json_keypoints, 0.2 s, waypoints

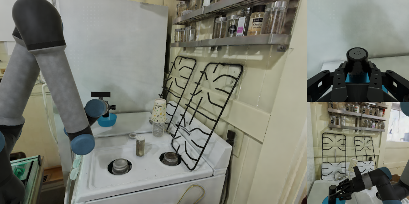R 422 346 145, 32 89 -34, 94 -34 0, 36. Camera 234 -558 478, 47 83 -31, 88 -48 5
{"arm": {"points": [383.1, 239.3, 185.4, 395.1, 355.1, 145.0, 448.1, 335.9, 145.0]}}

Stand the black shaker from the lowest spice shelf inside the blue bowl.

{"arm": {"points": [381.2, 240.4, 149.6, 410.3, 350.0, 109.0, 429.5, 343.0, 109.0]}}
